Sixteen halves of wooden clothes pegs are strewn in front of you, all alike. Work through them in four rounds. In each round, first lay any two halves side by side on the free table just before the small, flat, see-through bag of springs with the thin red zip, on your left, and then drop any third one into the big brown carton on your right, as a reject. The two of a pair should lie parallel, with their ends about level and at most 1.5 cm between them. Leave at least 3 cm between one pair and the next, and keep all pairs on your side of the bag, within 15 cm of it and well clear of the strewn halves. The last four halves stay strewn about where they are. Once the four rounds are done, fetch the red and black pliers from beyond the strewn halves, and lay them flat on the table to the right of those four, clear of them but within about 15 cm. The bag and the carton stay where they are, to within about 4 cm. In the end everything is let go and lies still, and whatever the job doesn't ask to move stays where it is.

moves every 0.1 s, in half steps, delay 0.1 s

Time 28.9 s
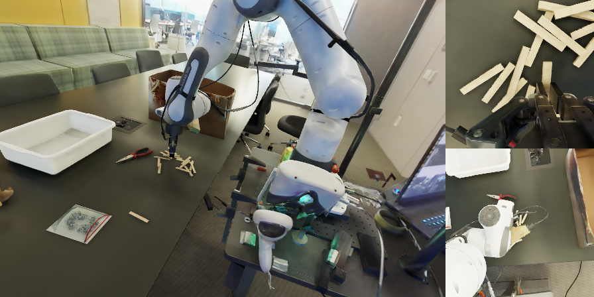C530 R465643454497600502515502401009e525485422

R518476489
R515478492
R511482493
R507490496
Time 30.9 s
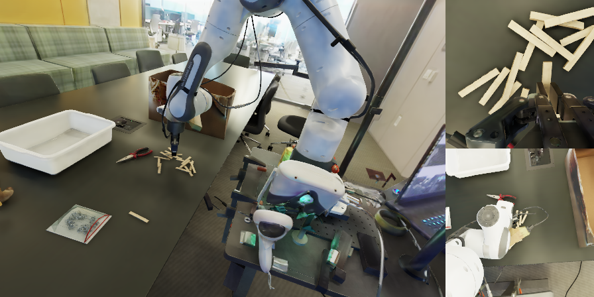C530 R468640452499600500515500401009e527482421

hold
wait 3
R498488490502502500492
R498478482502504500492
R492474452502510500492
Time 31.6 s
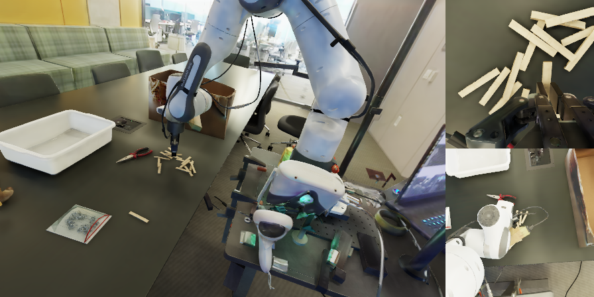C530 R467640452499600500515500401009e526482421

R488472427502514500492
R492472417502516500492
R498472408502518500492
R502474407502520500492
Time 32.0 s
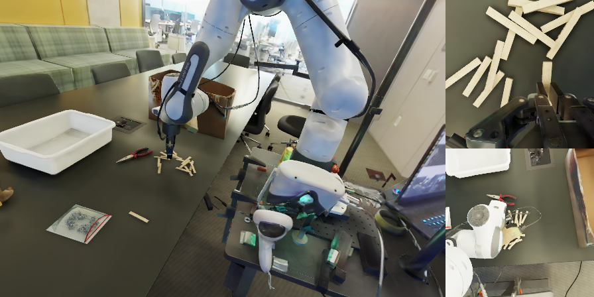C530 R464639443499600500512500401009e525482417

R502474407502522500492
R506476431502518500492
R503478429504520501492
R503480427504522501492
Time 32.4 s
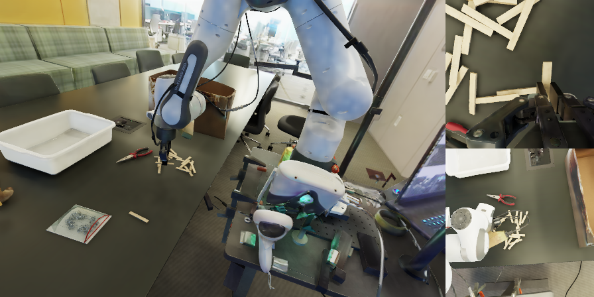C530 R462638430500600499505499400009e524480409

R502482415504524501492
R504482431502520501492
R501482428502522501492
R501482428502524501492
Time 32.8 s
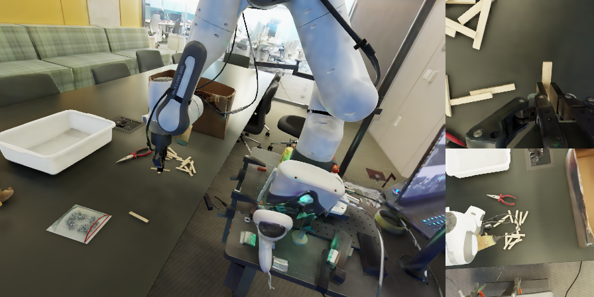C530 R460638418500600499497499400009e522479402

R498482418504526501492
R502482434504522501492
R501482430504522501492
R503484427502524501492
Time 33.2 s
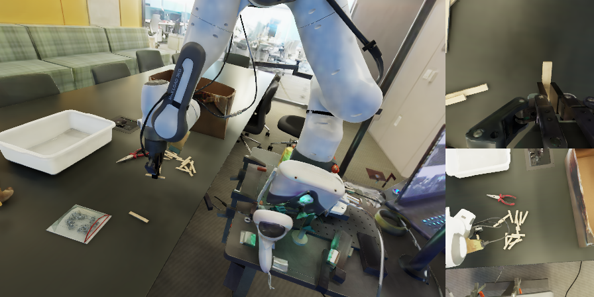C530 R458638407500600500488500401009e522479395

R501484419502526501492
R503484435502520501492
R500488432502520501492
R499490428504522499492
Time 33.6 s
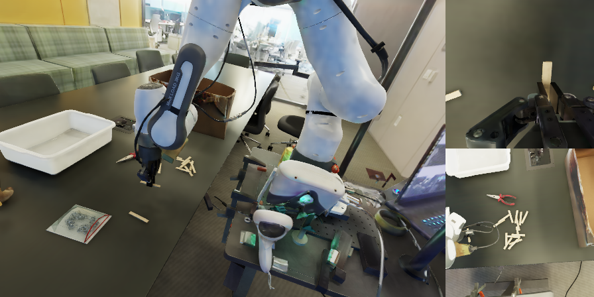C530 R457638395499600500479500402009e522479388

R495492419504524499492
R494494435504520499492
R494500432502518500492
R494510432501518498492
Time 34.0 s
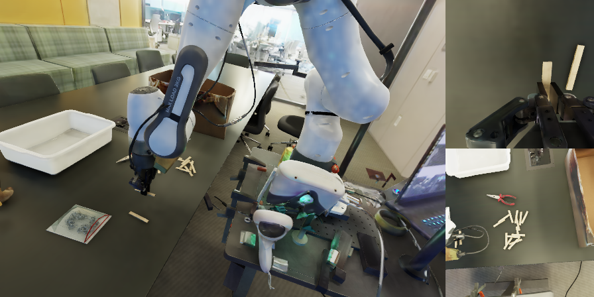C530 R456637384498600500472500404009e522479381

R491516428501520498492
R491524428503518497492
R491530436503516497492
R492530452503514497492
